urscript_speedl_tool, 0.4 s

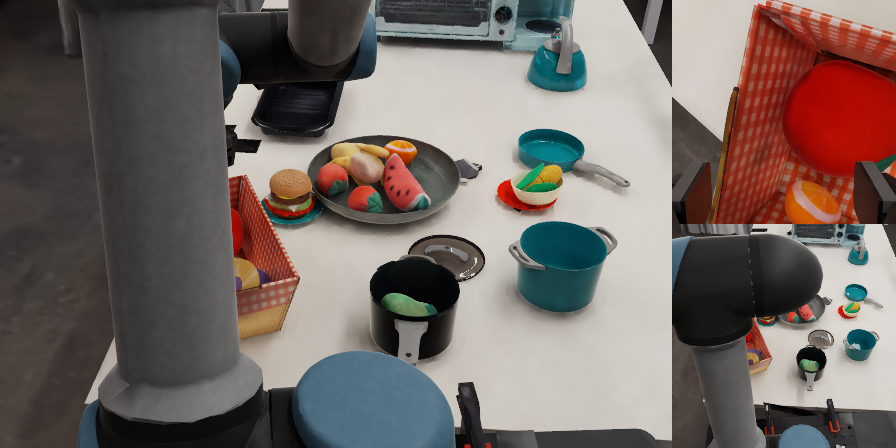R -183 571 974, -13 97 19, 56 23 -80, 58. Camera 737, 0 57 82, 100 0 0

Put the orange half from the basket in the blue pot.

speedl(in_tool([-0.077, 0.043, 0.030, -0.03, 0.03, 0.18]), a=5)
rq_move(80)
